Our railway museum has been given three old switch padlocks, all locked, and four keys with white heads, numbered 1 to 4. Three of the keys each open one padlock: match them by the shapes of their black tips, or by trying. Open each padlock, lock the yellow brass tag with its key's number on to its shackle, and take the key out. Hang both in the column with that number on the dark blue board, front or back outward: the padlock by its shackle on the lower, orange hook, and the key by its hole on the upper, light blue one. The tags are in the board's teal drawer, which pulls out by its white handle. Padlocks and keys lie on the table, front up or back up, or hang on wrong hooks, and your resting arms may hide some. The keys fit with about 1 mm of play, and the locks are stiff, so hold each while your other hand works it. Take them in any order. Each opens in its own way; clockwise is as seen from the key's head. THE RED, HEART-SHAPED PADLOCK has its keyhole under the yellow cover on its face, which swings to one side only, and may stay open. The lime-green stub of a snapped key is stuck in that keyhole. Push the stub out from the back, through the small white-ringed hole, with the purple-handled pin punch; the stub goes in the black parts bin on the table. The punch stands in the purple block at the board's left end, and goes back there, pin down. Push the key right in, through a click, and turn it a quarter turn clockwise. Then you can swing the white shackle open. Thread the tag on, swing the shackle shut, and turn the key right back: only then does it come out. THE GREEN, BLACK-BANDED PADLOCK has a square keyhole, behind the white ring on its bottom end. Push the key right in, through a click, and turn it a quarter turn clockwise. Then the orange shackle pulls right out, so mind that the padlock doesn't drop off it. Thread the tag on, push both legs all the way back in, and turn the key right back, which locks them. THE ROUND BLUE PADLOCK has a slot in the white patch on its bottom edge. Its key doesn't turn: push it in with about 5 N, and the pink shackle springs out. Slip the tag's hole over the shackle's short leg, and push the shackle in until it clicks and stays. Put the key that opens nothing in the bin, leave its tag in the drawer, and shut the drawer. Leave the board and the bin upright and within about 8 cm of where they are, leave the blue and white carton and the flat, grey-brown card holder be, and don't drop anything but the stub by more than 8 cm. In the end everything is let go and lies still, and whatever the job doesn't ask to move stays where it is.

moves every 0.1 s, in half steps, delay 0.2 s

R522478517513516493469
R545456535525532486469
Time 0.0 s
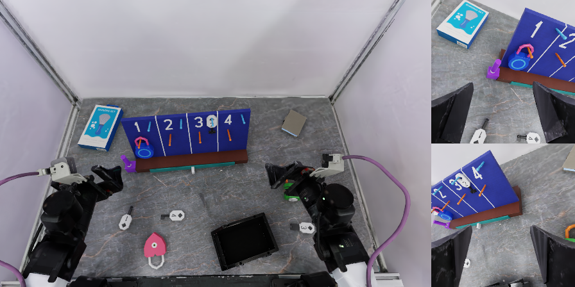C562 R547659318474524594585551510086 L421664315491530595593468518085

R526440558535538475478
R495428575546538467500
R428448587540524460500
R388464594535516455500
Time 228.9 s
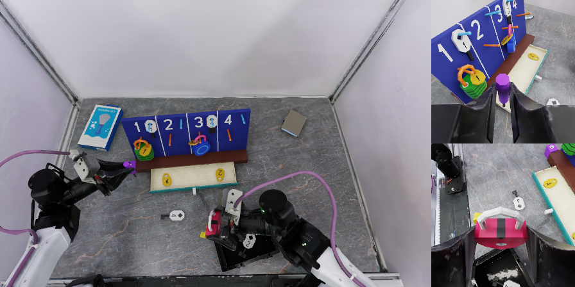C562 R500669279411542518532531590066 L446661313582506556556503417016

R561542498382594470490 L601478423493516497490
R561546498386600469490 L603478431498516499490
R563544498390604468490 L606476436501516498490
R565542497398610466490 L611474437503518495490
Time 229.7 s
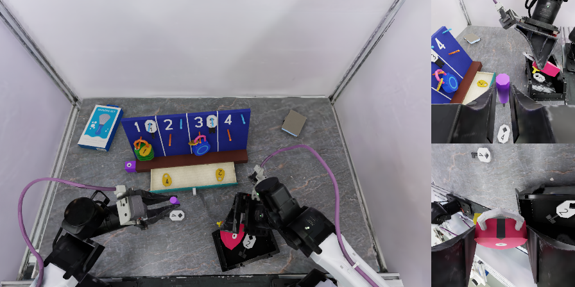C562 R514679279447582522581556486066 L482651287596502527527510404016

R578536484428630453490 L639460445517534484490
R570530482438616455490 L639478452513534487490
R560524482449600456490 L638494456510534490490
R541514482463566465490 L613518476503524495490
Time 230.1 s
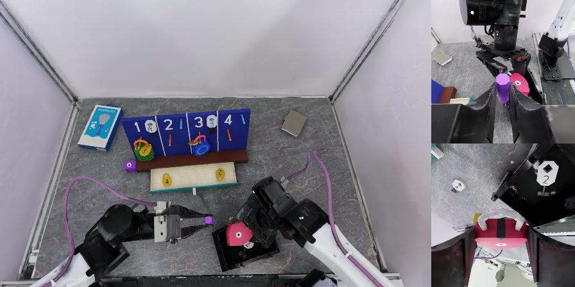C562 R522685279476596513560525424066 L507651274600500502502512401016

R527506485475540473490 L592536491499516502490
R519500485485520481490 L552526502502508500490
R519498485488512484490 L528510506503502495490
R520498487491506486490 L512498506506500490490
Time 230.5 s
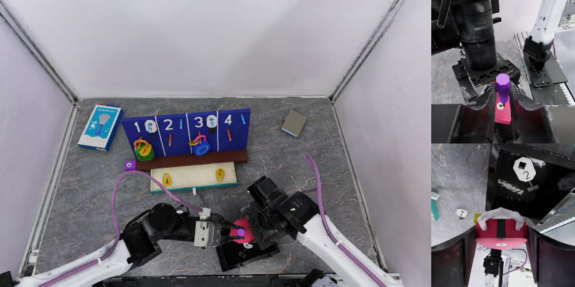C562 R523687278485599507545513412066 L520659271600505492492508401016

R522496487491504486490 L509498504508500490490
R520498487493504485490 L507504504504500493490
R520496487493504487490 L507510503
R519498485493502487490 L504510501
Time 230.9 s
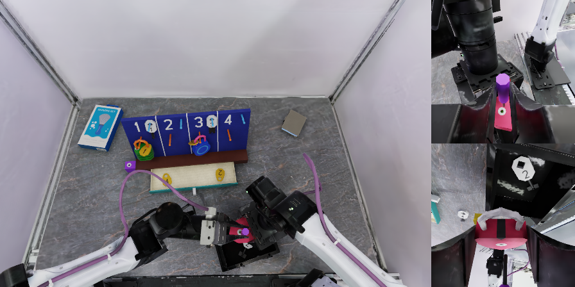C562 R523686279487599507543512411066 L521658272600502492492510401016

R517500486491500490490 L502508500
R513502487494500493490 L502510500
R508504490495500495490 L502510500
R505502495 L502510500
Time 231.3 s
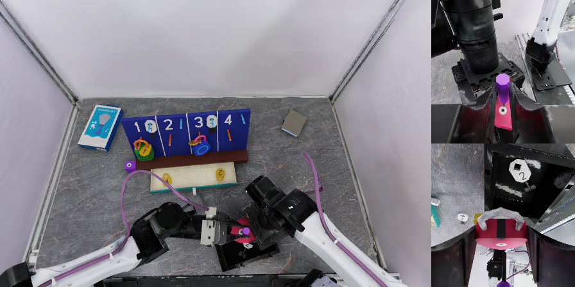C562 R525686278491599505543509410066 L521658272600501492492511401016

L502506500
hold
hold
hold
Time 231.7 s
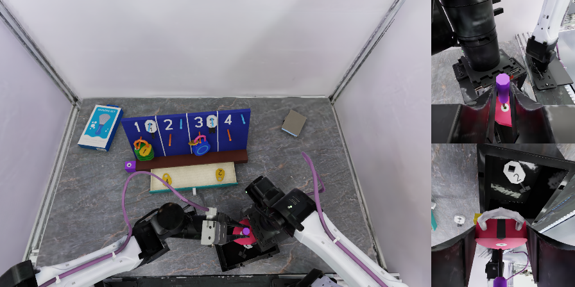C562 R526686277492600504543507410066 L522659272600501492492511401016

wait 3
L498508499
L495512497
L495512497
L498504499
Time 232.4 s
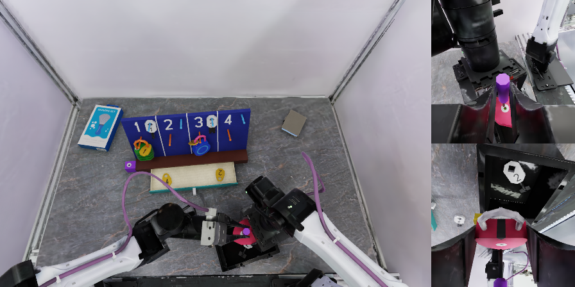C562 R526686277492600504543507410066 L521660272600501492492511401016

hold
L500496500
L500496500
hold
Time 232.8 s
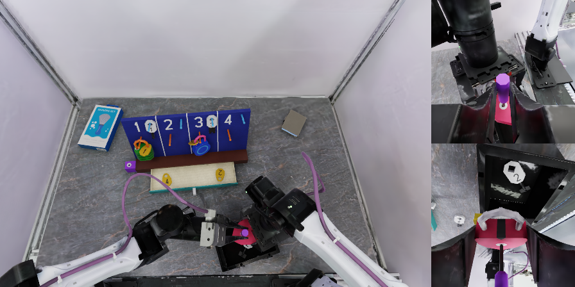C562 R526686277492600504543507410066 L521661271600501492492511401016

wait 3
L500500502
L500502502
L500508502
L502514501
L502520501
L500516502
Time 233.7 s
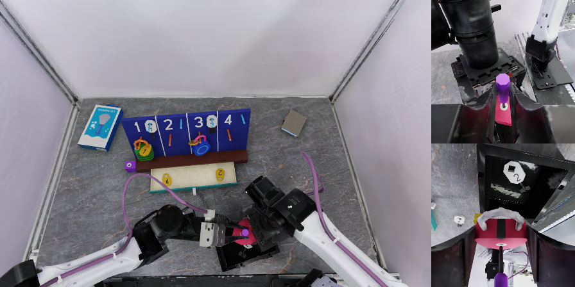C562 R526686277492600504543507410066 L521662272600501492492511401016

L500508502
hold
hold
hold
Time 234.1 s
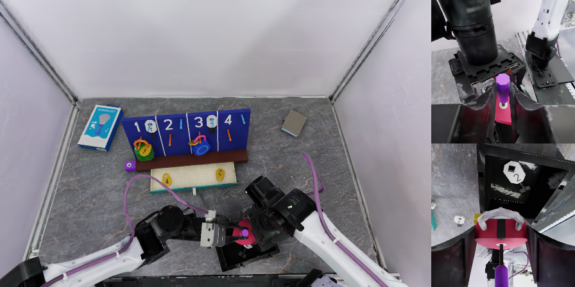C562 R526686277492600504543507410066 L521663272600501492492511401016

hold
L500512502
L500518502
L500524502
L500520502
L500526502
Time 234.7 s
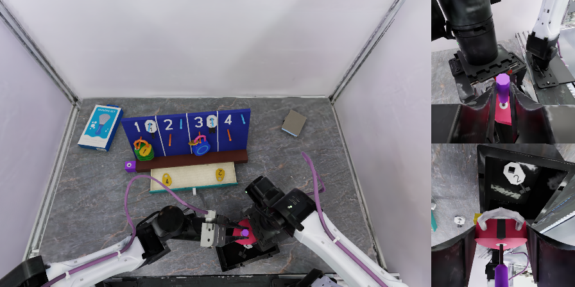C562 R526687277493600504543507410066 L522664272600500492492512401016

R497498497 L500526502
R497500497 L499524502
L499520502
L499512502
